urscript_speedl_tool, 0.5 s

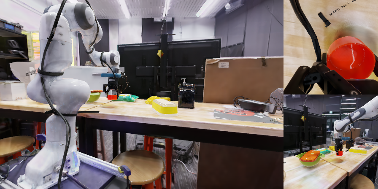R -218 167 1085, -3 99 -14, -100 -2 10, 74. Camera 232, 0 13 99, 100 -1 0

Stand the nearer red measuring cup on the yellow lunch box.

speedl(in_tool([0.020, -0.118, -0.018, 0.02, 0.00, -0.10]), a=5)
rq_move(157)
